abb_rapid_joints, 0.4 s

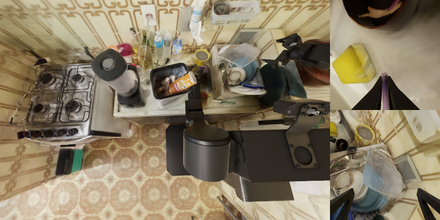R joints -84 71 92 -110 -48 11 31, 477 -275 337, 71 36 -61, 70 -44 56, 97. L joints 23 13 3 49 -54 -25 -47, 487 101 -94, 38 20 -90, -66 -63 -41, 9. Camera 43 313 822, 24 -1 -97, -2 -100 0
T_ROB_R: MoveAbsJ [-83.6,70.5,92.1,-109.7,-48.5,10.9,30.7], vmax, fine, tool0;
T_ROB_R: g_MoveTo 97.5;
T_ROB_L: MoveAbsJ [22.6,13.0,3.4,48.8,-53.8,-25.2,-46.5], vmax, fine, tool0;
T_ROB_L: g_MoveTo 8.8;

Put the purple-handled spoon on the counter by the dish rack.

T_ROB_R: g_MoveTo 98.6;
T_ROB_L: MoveAbsJ [17.7,12.5,-6.0,68.0,-52.9,-29.8,-47.8], vmax, fine, tool0;
T_ROB_L: g_MoveTo 0.0;
